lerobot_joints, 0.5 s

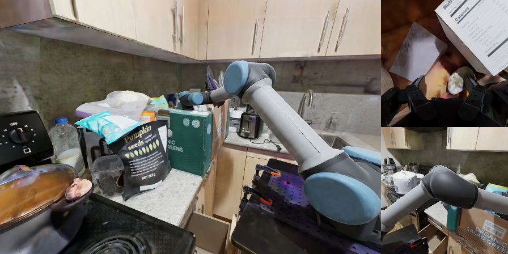R joints -208 -36 55 -98 -105 163, 711 -295 506, -28 -14 -95, 14 97 -18, 73. Camera 220 575 885, 50 -81 -31, -85 -53 1
{"j1.pos": -207.8, "j2.pos": -36.2, "j3.pos": 54.9, "j4.pos": -97.6, "j5.pos": -104.8, "j6.pos": 162.9, "grip.pos": 86}

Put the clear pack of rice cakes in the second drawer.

{"j1.pos": -208.2, "j2.pos": -36.5, "j3.pos": 53.8, "j4.pos": -94.7, "j5.pos": -100.2, "j6.pos": 168.6, "grip.pos": 86}
